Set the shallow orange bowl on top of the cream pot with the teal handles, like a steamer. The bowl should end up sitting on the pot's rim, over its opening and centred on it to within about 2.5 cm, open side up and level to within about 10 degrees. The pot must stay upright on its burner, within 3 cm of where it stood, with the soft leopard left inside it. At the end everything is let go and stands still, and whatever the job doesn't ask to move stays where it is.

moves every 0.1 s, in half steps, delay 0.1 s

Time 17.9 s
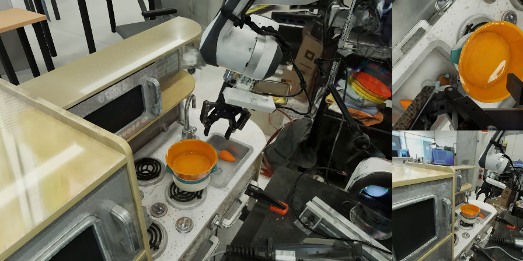C538 R512638415469594485407467483064e557495343

done
